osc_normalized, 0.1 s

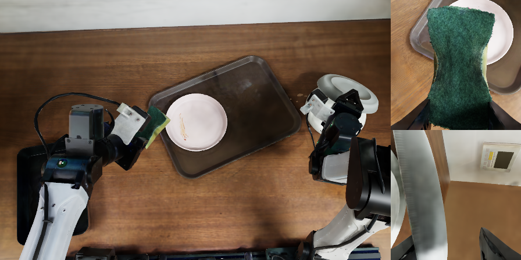R 410 -408 121, 81 -56 -16, 16 -6 99, 42. L 295 154 191, 49 -41 -77, -63 -77 1, 43. Camera 35 22 916, 35 -1 -94, -4 -100 -1

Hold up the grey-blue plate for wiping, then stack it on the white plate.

[-0.030, 0.025, -0.068, 0.065, 0.093, 0.006, 0.07, 0.000, 0.000, 0.000, 0.000, 0.000, 0.000, 0.41]
